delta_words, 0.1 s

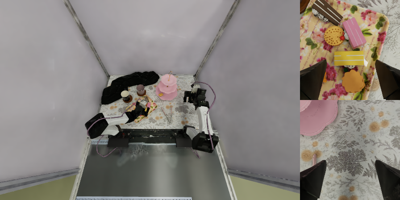R 345 769 454, -1 65 76, 100 0 1, 86. L -70 886 404, 44 51 74, 86 0 -51, 85. Camera 961, -1 87 49, 100 2 0

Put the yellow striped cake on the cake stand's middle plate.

R right 0 open 1 L left 6 down 3 ccw 1 open 1
